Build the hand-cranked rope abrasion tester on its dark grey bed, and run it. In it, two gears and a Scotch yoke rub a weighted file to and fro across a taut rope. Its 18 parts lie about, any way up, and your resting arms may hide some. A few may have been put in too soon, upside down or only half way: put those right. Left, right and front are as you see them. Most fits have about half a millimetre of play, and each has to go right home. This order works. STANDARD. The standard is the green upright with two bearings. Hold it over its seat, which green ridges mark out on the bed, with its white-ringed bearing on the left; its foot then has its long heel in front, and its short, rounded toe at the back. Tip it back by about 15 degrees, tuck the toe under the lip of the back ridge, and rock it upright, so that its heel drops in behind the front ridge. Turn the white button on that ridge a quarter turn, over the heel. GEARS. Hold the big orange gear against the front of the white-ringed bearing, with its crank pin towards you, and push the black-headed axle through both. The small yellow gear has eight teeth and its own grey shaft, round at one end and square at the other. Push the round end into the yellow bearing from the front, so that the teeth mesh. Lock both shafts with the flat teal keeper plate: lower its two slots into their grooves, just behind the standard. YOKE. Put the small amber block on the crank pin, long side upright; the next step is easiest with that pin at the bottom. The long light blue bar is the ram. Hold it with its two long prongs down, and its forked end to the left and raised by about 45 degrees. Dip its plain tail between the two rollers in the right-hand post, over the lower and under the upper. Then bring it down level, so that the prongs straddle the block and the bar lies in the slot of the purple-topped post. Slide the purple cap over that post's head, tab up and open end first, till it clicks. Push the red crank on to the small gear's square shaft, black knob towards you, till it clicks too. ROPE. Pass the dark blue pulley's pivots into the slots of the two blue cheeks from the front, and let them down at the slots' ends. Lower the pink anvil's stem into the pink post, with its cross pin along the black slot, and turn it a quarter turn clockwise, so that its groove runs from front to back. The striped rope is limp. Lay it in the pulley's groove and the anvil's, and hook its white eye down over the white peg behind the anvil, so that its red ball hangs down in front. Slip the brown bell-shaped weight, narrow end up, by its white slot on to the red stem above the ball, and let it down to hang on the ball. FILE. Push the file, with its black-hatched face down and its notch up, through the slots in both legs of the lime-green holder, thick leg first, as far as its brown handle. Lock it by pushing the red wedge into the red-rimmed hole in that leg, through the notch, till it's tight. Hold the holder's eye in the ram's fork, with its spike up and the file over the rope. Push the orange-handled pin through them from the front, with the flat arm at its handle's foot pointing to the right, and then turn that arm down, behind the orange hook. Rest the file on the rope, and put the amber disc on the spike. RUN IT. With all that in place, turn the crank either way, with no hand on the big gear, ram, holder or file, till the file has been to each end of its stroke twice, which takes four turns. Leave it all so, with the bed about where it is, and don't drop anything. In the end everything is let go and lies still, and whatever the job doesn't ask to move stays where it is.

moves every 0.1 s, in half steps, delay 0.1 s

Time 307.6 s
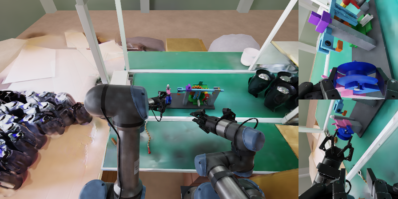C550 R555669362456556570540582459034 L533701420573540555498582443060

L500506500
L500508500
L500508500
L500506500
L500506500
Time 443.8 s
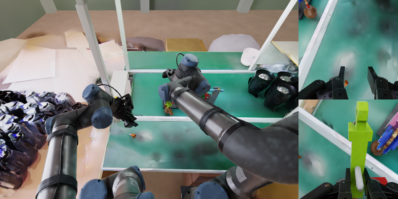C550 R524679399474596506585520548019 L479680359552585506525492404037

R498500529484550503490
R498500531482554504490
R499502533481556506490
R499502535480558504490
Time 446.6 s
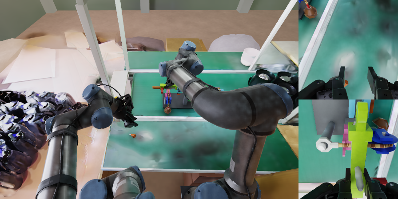C550 R526683434469595499500499400019 L479680359552585506525492404037

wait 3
L500502498496496501500
L501506494491494504500
L500512490483490508500
L500516490480488510500
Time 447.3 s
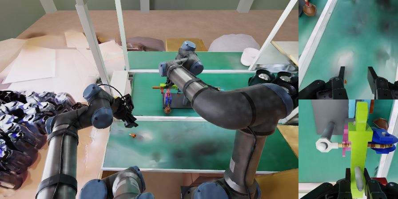C550 R526683434469595499500499400019 L479681358549587503530486405037

L498518488476482511500
L499520486474480514500
L497520484473476518500
L497522484472476522500
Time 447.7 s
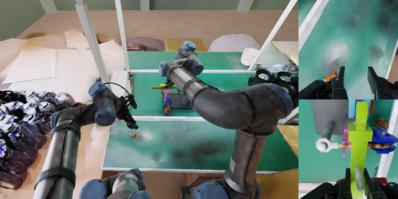C550 R526683434469595499500499400019 L479684355543590495541476412037

L495522487472472524500
L495524487473470526500
L493522487474468530500
L494522489476468532500
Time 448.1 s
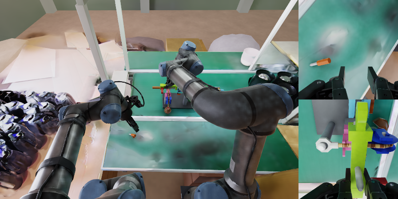C550 R526683434469595499500499400019 L478688352529595486561470426037

L492520491479468535500
L492520493483466534500
L491516498485466538500
L492516500489466537500
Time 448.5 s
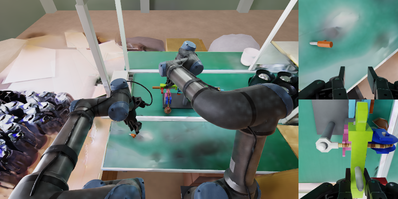C550 R526683434469595499500499400019 L476692351512597478580478445037

L495512503493468536500
L495512505497470535500
L495510507499472533500
L495510507501474533500
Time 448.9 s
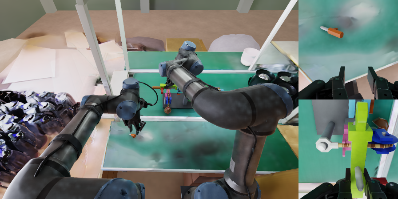C550 R526683434469595499500499400019 L475694351492597476593498464037

L498506509504476528500
L500504508505480525500
L500504510506482521500
L500504508506486517500
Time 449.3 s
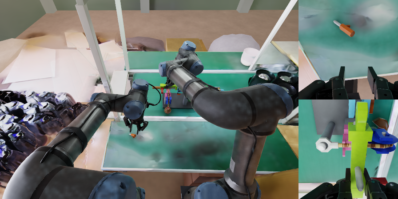C550 R526683434469595499500499400019 L475695352482595476596512475037

L500502508504490511500
L501500504502494508500
hold
hold
